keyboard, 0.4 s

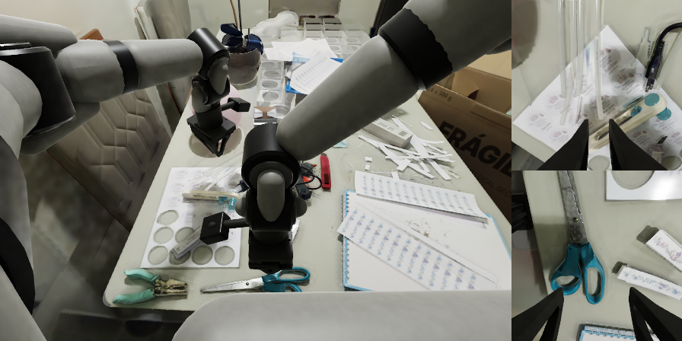R 23 438 211, 3 100 0, 3 0 100, 55. L -101 419 476, 4 100 4, 72 0 -69, 16. Base. Camera 525, -1 72 70, 100 1 0

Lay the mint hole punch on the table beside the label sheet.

esc
